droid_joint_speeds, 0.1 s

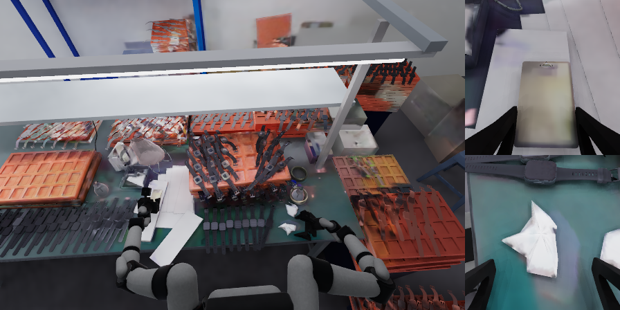R joints -3 75 -24 -89 30 -21 -58, 387 -310 29, 20 74 -64, 97 -26 -1, 89. L joints -23 47 -23 -63 46 9 -18, 576 439 48, 80 -11 -59, -15 -99 -1, 53. Camera -47 31 1179, 63 -3 -78, -6 -100 -1

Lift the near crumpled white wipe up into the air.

[0.00, 0.00, 0.00, 0.00, 0.00, 0.00, 0.00, 0.00, -0.04, -0.12, 0.07, 0.19, -0.13, -0.03, -0.10, 0.46]
